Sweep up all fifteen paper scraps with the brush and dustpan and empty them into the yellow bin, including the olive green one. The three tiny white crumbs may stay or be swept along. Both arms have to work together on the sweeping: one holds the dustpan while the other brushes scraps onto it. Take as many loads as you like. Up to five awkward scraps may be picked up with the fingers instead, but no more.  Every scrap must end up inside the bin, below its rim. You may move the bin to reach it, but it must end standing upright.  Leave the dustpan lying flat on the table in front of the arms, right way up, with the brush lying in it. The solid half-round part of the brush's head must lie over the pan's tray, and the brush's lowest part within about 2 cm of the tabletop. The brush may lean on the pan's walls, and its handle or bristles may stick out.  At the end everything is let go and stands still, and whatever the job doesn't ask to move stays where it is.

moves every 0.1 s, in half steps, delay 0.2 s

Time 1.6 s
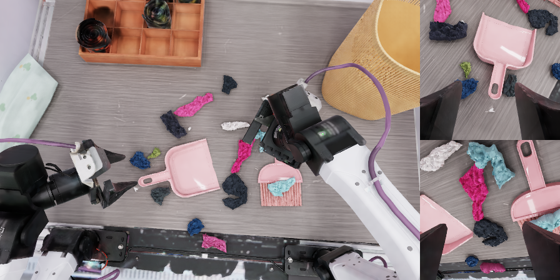C580 R531666279492597523588518456088 L454652263580547538548489413061

R478512498479500491500 L495526462502526504500
R481510489479500493500 L499520464502522502500
R483502489482500495500 L502516466502520500500
R482500497484500495500 L500514468500518500500
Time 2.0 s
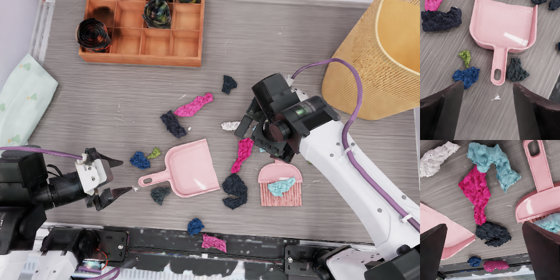C580 R528670280496599512589509455088 L451656260579552532539496408058

R482504495484500495500 L502514470498518498500
R483504491484500495500 L502516470496516498500
R485502489484498495500 L504514470496516496500
R483500491484498495500 L504512472498514496500
